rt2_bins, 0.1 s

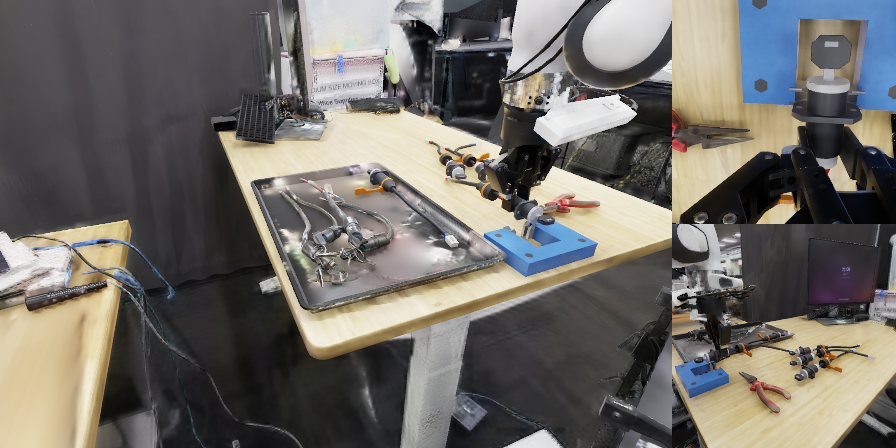R 438 -75 64, 1 -12 -99, 34 94 -11, 27. Camera 206 534 346, 66 -58 -48, -67 -74 -3

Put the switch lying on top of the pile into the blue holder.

0 128 128 128 128 128 128 254
